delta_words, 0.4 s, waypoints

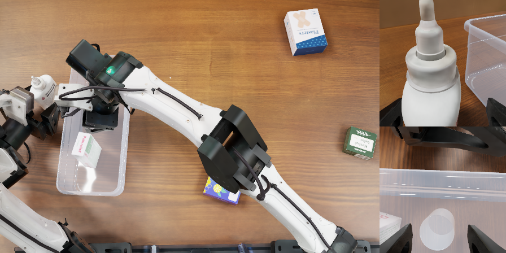R -211 859 298, -45 88 -10, -1 11 99, 48. L -317 845 351, 45 20 87, 89 -1 -46, 70. Camera 904, 1 95 31, 100 -1 0

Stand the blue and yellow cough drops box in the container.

R left 4 up 55 away 3 tipaway 2 tipleft 3 open 1 L left 18 up 26 near 18 tipaway 2 tipleft 2 open 1
